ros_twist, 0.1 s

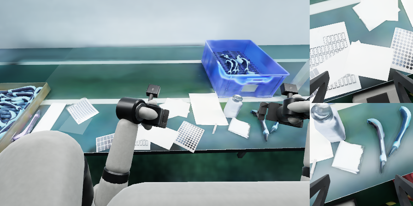R 469 -406 184, 59 -19 -78, -30 -95 0, 90. L 470 73 183, 60 -16 -78, -27 -96 -1, 89. Base. Camera 63 62 652, 72 0 -70, 0 -100 -1

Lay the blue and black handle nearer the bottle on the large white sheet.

right_twist: {linear: {x: 0.000, y: 0.000, z: 0.000}, angular: {x: 0.00, y: 0.00, z: 0.00}}
right_gripper: {position: 0.089}
left_twist: {linear: {x: 0.000, y: 0.000, z: 0.000}, angular: {x: 0.00, y: 0.00, z: 0.00}}
left_gripper: {position: 0.089}
cmd_vel: {linear: {x: 0.045, y: 0.016}, angular: {z: 0.00}}
